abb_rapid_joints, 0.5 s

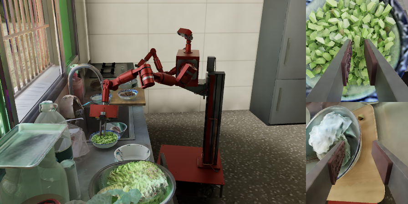R joints 145 -77 -72 -95 32 120 3, 565 -344 143, 57 37 -73, 10 -92 -39, 35. L joints -31 42 61 -77 -92 71 -114, 516 731 68, -2 50 -87, 100 4 0, 15. Torso joints 589. Base. Head 31 46. Camera 12 2093 784, 14 -93 -34, -99 -15 0
T_ROB_R: MoveAbsJ [144.8,-76.7,-71.8,-95.5,31.9,120.1,2.6], vmax, fine, tool0;
T_ROB_R: g_MoveTo 35.1;
T_ROB_L: MoveAbsJ [-31.3,42.4,61.4,-76.5,-91.6,71.5,-113.9], vmax, fine, tool0;
T_ROB_L: g_MoveTo 15.4;
Set_torso [588.8];
Set_base [0.0,0.0,0.0];
Set_head [31.4,45.8];

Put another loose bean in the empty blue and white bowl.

T_ROB_R: g_MoveTo 34.2;
T_ROB_L: MoveAbsJ [-30.8,42.3,61.5,-76.1,-91.4,70.9,-113.8], vmax, fine, tool0;
T_ROB_L: g_MoveTo 15.2;
Set_head [31.4,45.6];
